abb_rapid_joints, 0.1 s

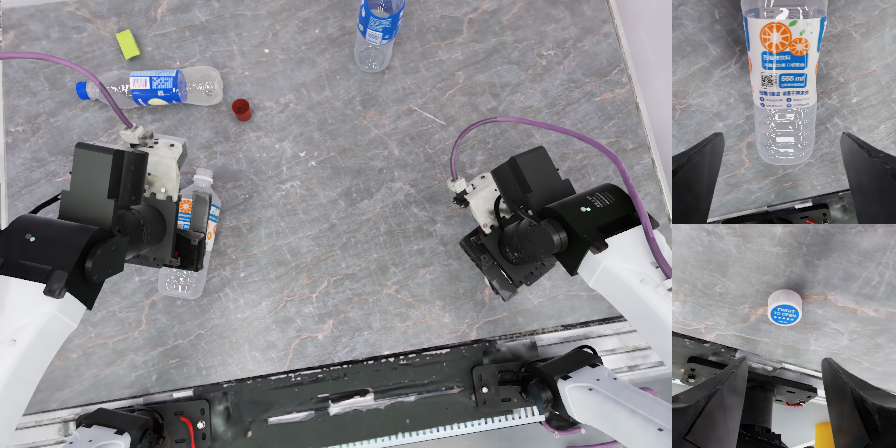R joints 15 79 51 -63 0 -15, 172 -267 69, -2 1 -100, 50 -87 -1, 55. L joints -18 82 63 -52 -1 -2, 268 219 111, 31 -9 -95, -28 -96 0, 85. Camera 157 11 741, 17 -4 -98, -11 -99 2
T_ROB_R: MoveAbsJ [14.8,79.2,51.2,-63.3,-0.5,-14.6], vmax, fine, tool0;
T_ROB_R: g_MoveTo 55.2;
T_ROB_L: MoveAbsJ [-18.0,82.5,62.7,-51.6,-1.1,-1.7], vmax, fine, tool0;
T_ROB_L: g_MoveTo 84.8;

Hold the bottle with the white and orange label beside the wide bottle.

T_ROB_R: MoveAbsJ [14.6,79.2,51.2,-63.7,-0.1,-14.6], vmax, fine, tool0;
T_ROB_R: g_MoveTo 54.1;
T_ROB_L: MoveAbsJ [-17.9,83.0,62.3,-52.6,-0.7,-1.2], vmax, fine, tool0;
T_ROB_L: g_MoveTo 85.4;
